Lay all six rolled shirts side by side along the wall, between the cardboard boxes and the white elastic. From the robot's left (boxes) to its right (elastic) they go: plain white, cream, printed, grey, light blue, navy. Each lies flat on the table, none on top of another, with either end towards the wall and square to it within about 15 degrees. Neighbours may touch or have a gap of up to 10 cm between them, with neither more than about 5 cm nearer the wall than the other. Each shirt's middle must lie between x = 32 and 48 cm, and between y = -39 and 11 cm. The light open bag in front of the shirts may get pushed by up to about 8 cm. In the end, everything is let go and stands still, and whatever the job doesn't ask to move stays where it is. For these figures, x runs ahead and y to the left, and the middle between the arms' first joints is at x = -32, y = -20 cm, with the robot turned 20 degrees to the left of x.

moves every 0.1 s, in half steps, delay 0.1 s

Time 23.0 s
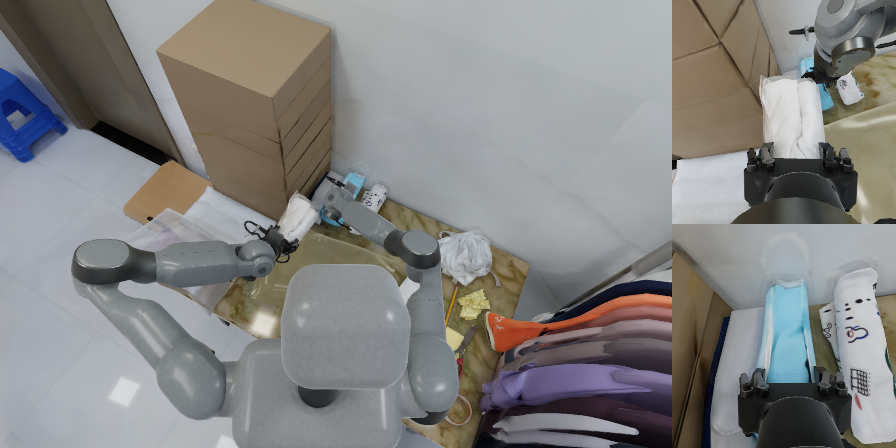C560 R511835468504583555589523459068e561737359 L465792410521571567583523449065e376699333

R502500500500500500460
R501480494
R500460488
R499436492
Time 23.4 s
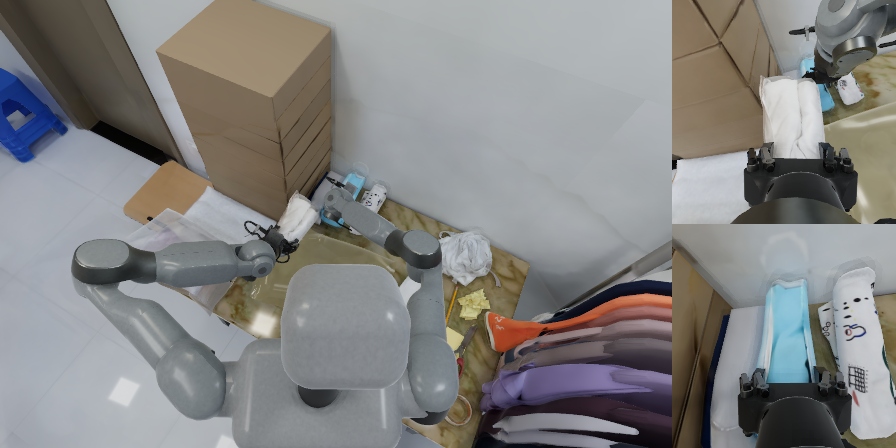C560 R511834467504584554589522459068e562736359 L465792410521571567583523449065e376699333

R499422496
R500412498
R500406498
R500420500
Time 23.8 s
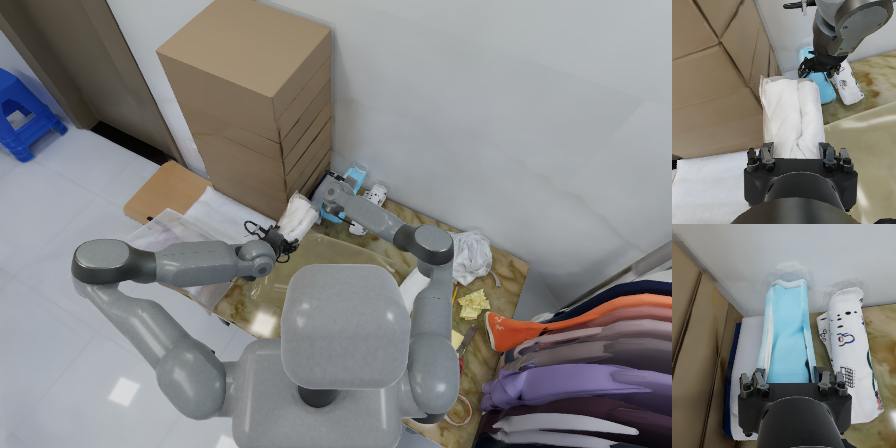C560 R511820464505584554589521459068e568730360 L465792410521571567583523449065e376699333

R500438502
R500468502e510496498
R501484504e506504497
R500496502
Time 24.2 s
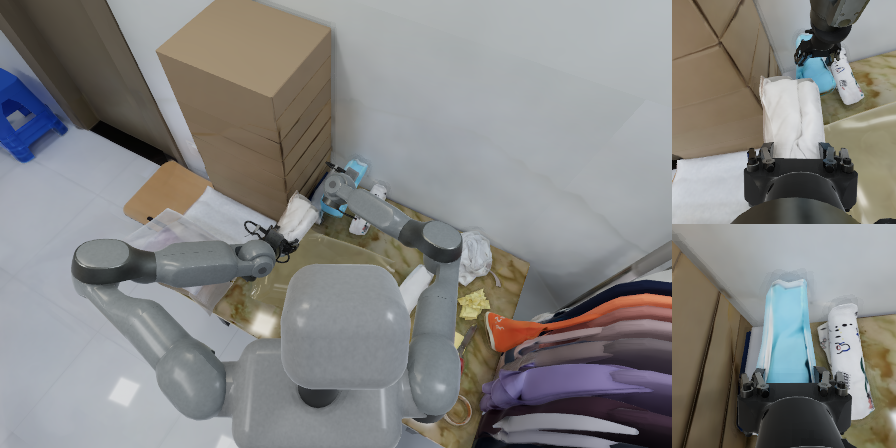C560 R511811464504583555589522460068e571726360 L465792410521571567583523449065e376699333

hold
hold
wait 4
R522494488
R546490474
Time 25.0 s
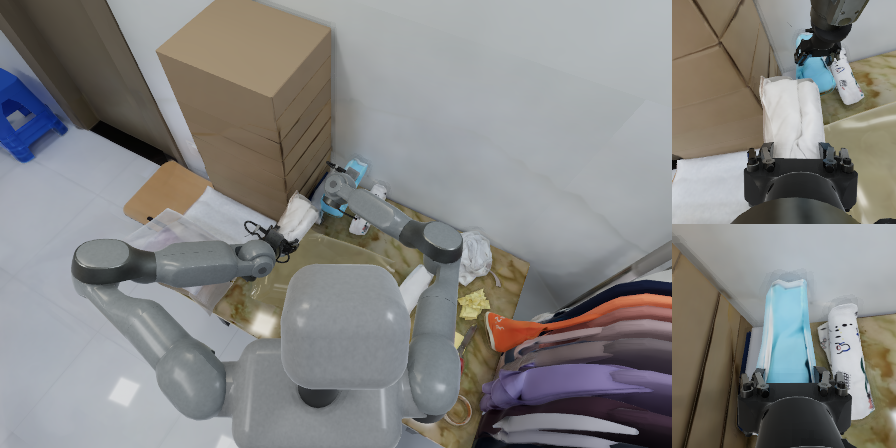C560 R511811464504584555589522460068e573726359 L465792410521571567583523449065e377699334

R566490471 L517506519
R570490470 L535510539
R570494468 L545512551
R570498466 L544514556
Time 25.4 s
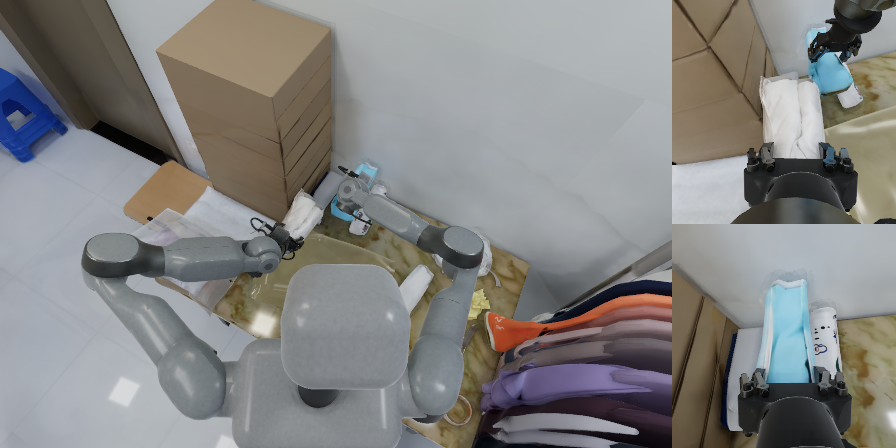C560 R522809458504584555589523460068e584725355 L470794414521571567583523449065e381700339

R570502466 L545514555
R570506466500502498490 L544514558
R569508464 L544512558502496500490
R567508463498502498490 L542512558
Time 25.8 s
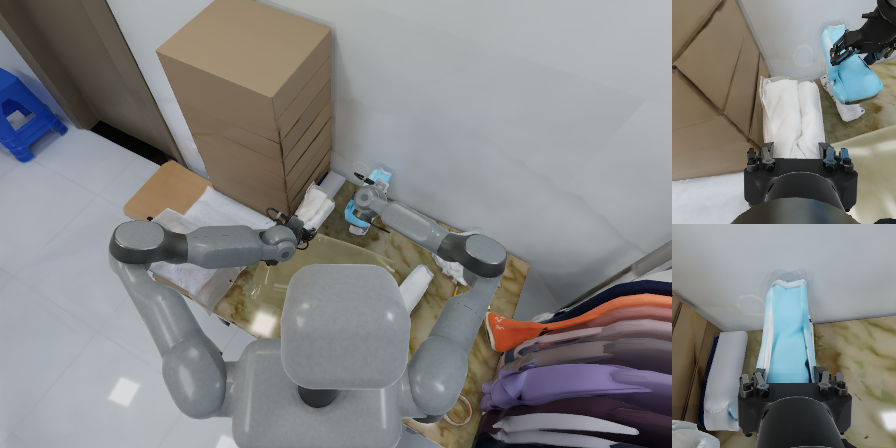C560 R534809452504583555589522459068e596723349 L480797424521571567583523449065e392702348

R569508462 L544514556e550528532
R567506465500500498490 L544514556e551530530
R569508464 L544514556500496500490
R567508463498502498490 L544514558
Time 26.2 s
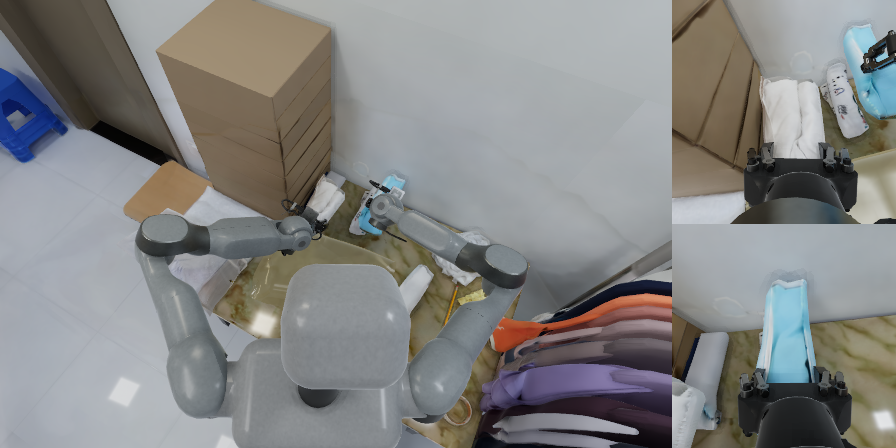C560 R547810445505584555589521459068e606722341 L489800434521571568583524450065e402707354

R569508462 L544514558
R567506463498500498490 L542514558
R567512463 L542514556500496500490
R567518465499502496490 L542514556
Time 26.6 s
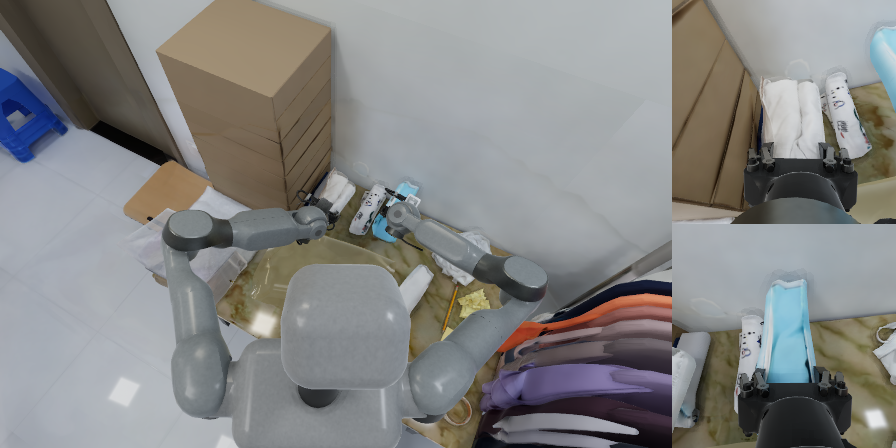C560 R559811438506584554589520459068e615721333 L499803445520571568584524451065e415710360

R554538469 L542514556
R539556475 L540514558500496500490
R521570482 L535524555
R511576490 L533536551e561548504
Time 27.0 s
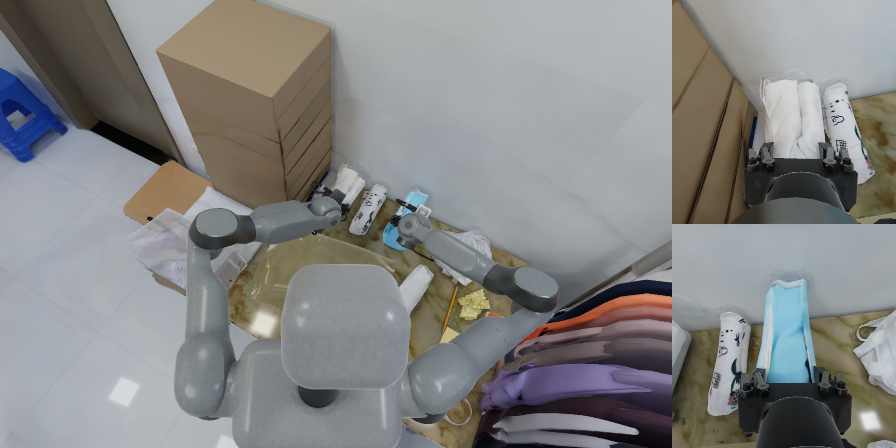C560 R568818433507584554589519459068e619722327 L509806455520571567584523451065e428715363

R505570495 L516554534e546556499
R499564496 L503566520
R500554498 L496572511
R500548498 L495574507
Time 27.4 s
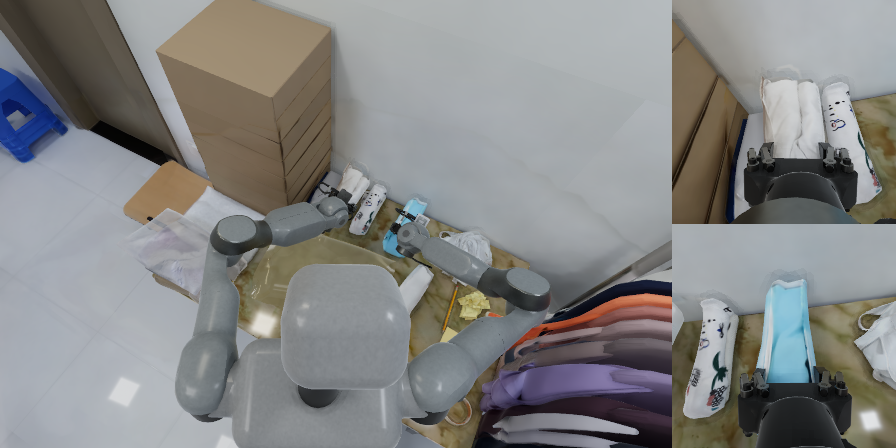C560 R569830433508584554589519458068e617726328 L514817460519571568585523452065e437724362

R500530498498500500514 L492568503
R500512498498500500510 L492560501e516556485
R500502500500500500508 L492550503e512552484
L496548499
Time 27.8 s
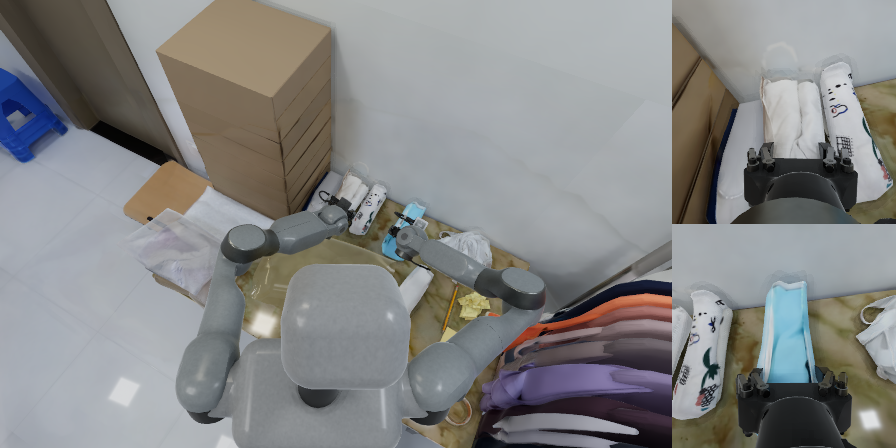C560 R569835433508584553589518458076e616727329 L513829461519571568584524452065e441732361

R498478490 L498526500500496500514
R497454482 L498510500500498500512
R497434480 L496504501500500500510
R496428478 L496504501
